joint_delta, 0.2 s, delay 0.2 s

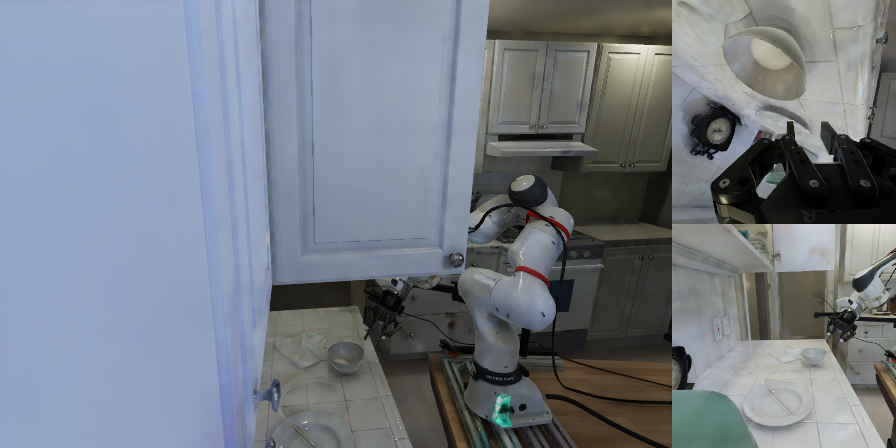R joints 32 -49 -96 -160 -1 143 -139, 329 -144 120, 46 63 -62, -88 26 -39, 37. Camera 411 880 770, 3 -97 -25, -100 -3 0

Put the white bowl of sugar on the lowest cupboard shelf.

R505514499524482480503499
